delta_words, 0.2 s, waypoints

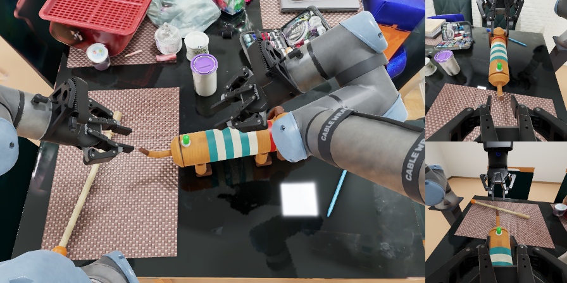R -2 660 415, -80 58 -15, -18 1 98, 41. L -192 691 381, 69 71 13, 18 0 -98, 40. Camera 854, -2 88 48, 100 2 0

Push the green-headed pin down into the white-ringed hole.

R left 1 up 1 tipaway 0 close 1 L right 0 tipaway 0 open 1
